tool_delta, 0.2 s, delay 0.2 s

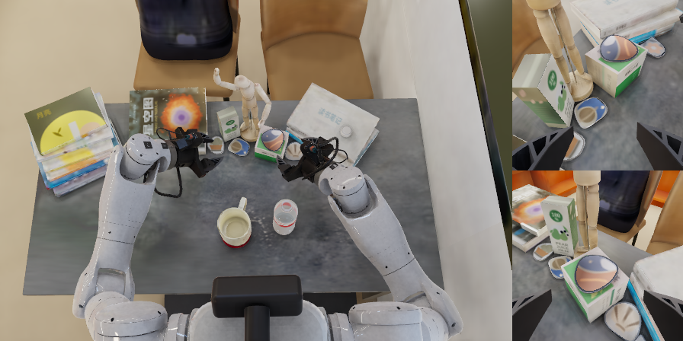R 80 1159 471, -48 58 66, 81 0 59, 80. L -135 1170 481, 63 69 36, 47 3 -88, 66. Camera 1305, -2 94 34, 100 2 0

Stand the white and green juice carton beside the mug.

R500499500500500501501 L503474505499501500501
